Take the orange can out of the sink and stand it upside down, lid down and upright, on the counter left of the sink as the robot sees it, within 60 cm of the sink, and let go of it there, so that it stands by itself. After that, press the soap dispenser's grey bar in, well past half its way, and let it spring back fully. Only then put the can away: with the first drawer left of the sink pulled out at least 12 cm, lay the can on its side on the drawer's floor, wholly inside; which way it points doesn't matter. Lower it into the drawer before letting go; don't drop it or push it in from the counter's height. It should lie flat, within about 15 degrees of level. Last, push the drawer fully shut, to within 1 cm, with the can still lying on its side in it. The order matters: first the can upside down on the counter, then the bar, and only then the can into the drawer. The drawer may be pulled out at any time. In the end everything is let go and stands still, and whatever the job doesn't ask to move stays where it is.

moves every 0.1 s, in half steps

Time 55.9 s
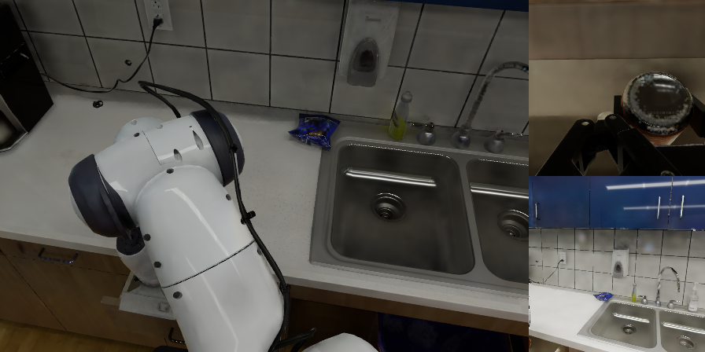C548 R442763387506598519402502517057e468601344

R499560454479500510490
R500554456479500510529e538540538
R504546460483500508529
R504536464487500505529
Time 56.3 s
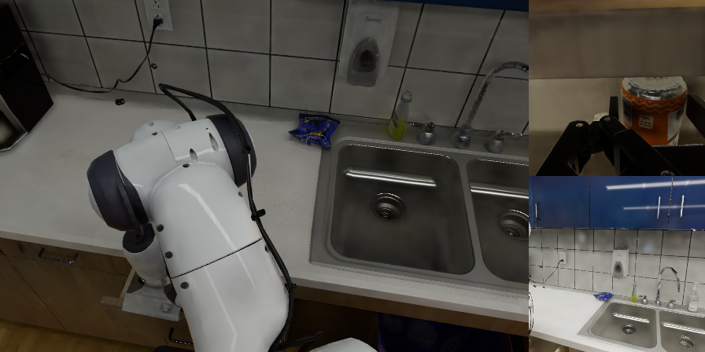C548 R442768386504599514402502518069e471604347

R497526466491500505522
R492486465487500507513
R490450465485500509500e571454513
R493416465483500506500
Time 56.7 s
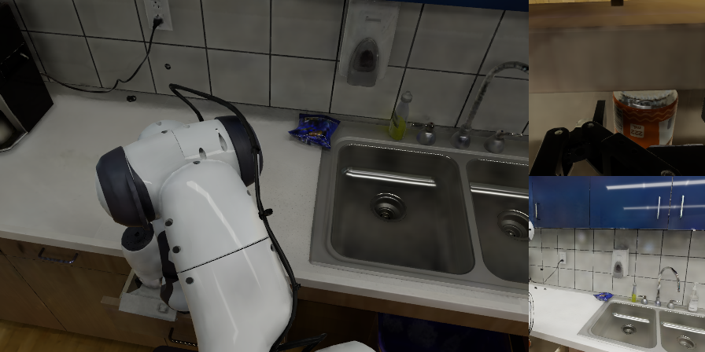C548 R439767385502599511402500518086e475604349

R503386468483498504500
R508364465486498503500
R508354459488498501500
R507348450492498499500
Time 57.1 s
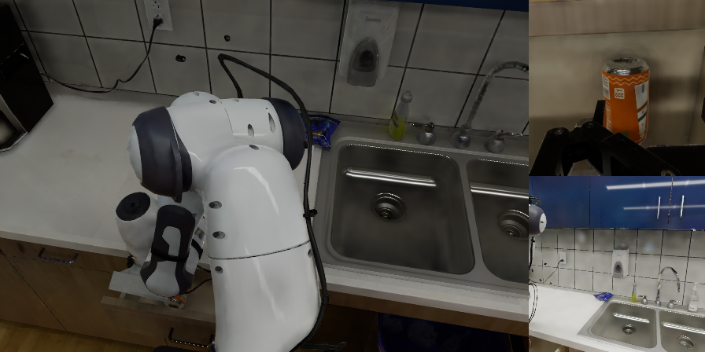C548 R436750386499600506402498519086e487592348

R505344446494496497500
R513386449496496496500
R521428454496496496500
R526468458496498496500
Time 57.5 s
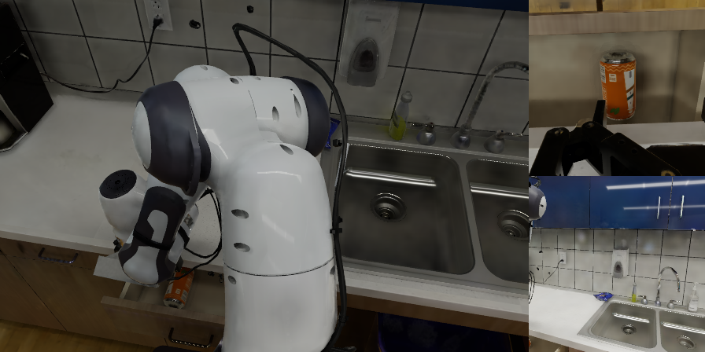C548 R435734384499600506402498518086e492580341

R524490462
R519498468
R517496474
R512494479
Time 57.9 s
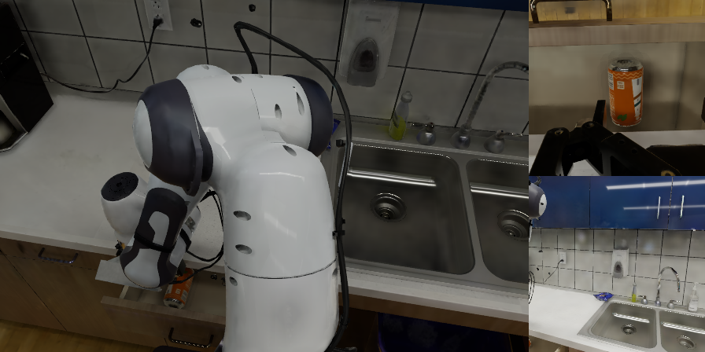C548 R437735381500600504402500518086e493579340

R507490489
R503492494
R500494500
hold
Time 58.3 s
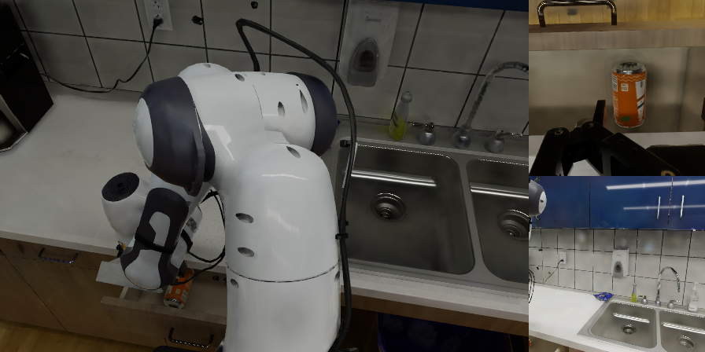C548 R438733379500600503402500518086e494577339

hold
hold
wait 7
R480504478505498490500
R464506454508496481500
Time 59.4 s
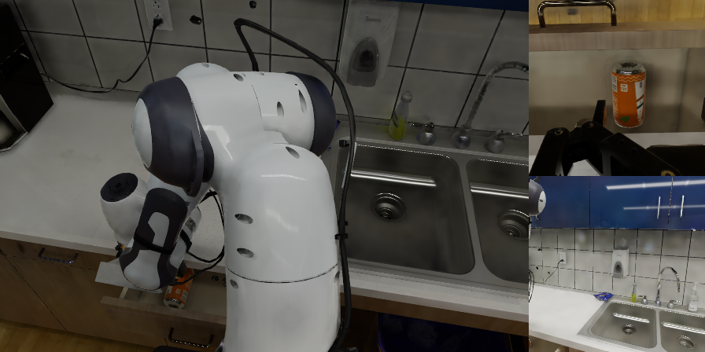C548 R437733378502600503401501517086e492577338

R452506435513496473500
R445502430517496468500
R444498436522496466500
R451494449523496468500
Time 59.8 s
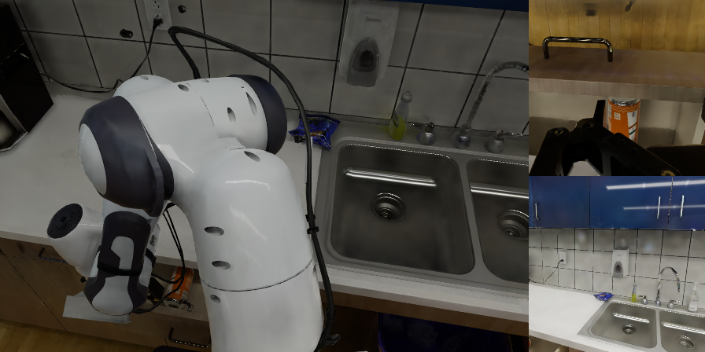C548 R428735364516598507402515514086e479577334

R456512457528496465500
R461530464528494463500
R472532483523496472500
R478562498521496474500
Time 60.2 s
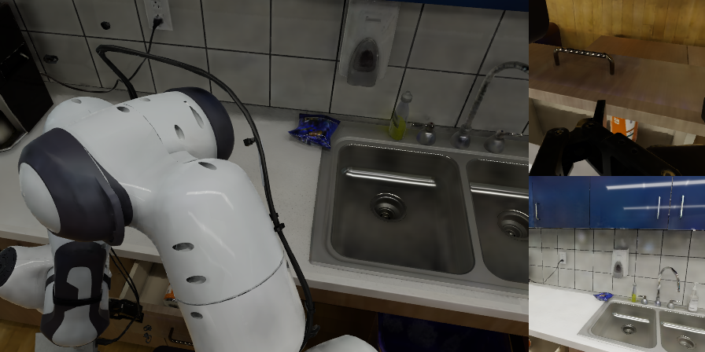C548 R423737355533593518406531512086e467580328

R489584513521496472500
R494594521521498474500
R492608523521496474500
R489612527521496476500
